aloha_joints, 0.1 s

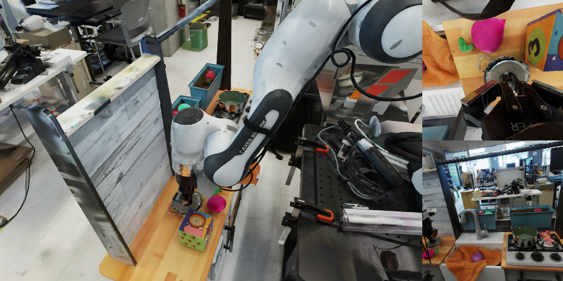R joints 9 63 5 -87 -12 154 27, 664 162 208, 6 0 -100, 9 100 1, 18. Camera 437 581 883, 25 -71 -66, -94 -34 1
[0.154, 1.100, 0.086, -1.519, -0.209, 2.693, 0.473, 0.20]

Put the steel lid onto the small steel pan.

[0.162, 1.085, 0.069, -1.555, -0.223, 2.733, 0.480, 0.04]
